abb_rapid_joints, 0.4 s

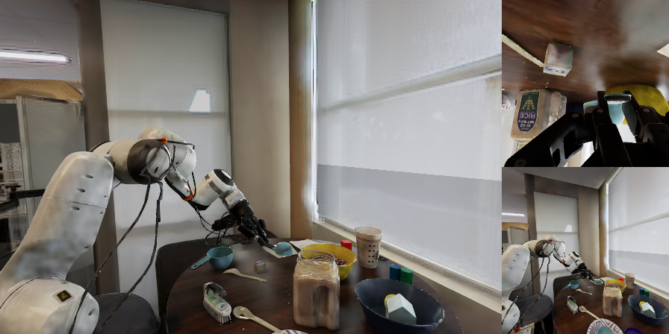R joints 38 25 -1 -94 -48 93 119, 588 204 76, 23 -74 -63, 93 35 -7, 22. Camera 163 -554 410, 45 89 -7, 89 -45 -2
MoveAbsJ [38.2,24.5,-1.0,-93.5,-47.8,92.8,118.9], vmax, fine, tool0;
g_MoveTo 21.8;

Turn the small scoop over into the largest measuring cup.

MoveAbsJ [27.1,20.0,0.5,-75.9,-20.4,78.6,81.2], vmax, fine, tool0;
g_MoveTo 0.1;
